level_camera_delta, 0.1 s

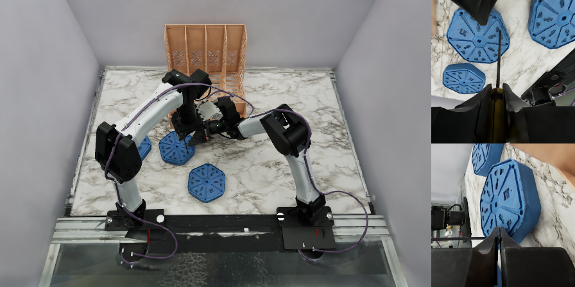R -66 923 515, -95 31 -9, 23 84 48, 0. L -92 785 464, 7 100 1, 42 -2 -91, 17. Camera 967, 3 88 48, 100 -3 0

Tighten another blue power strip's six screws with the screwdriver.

R502509499499501496500 L519493510496426498483
